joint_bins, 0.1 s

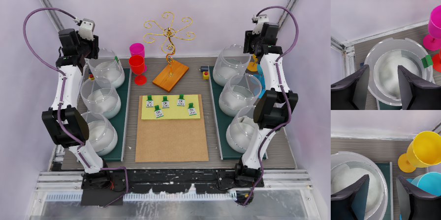R joints -10 118 114 -24 -6 -10, 585 -393 246, 88 -4 -47, 0 -100 9, 42. L joints 8 103 100 -19 13 18, 538 354 301, 92 -10 -37, -18 -96 -19, 40. Camera -169 8 955, 49 2 -87, -1 -100 -2

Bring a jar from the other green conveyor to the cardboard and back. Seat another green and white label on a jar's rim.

128 128 128 128 128 128 117 122 125 121 126 138 132 100
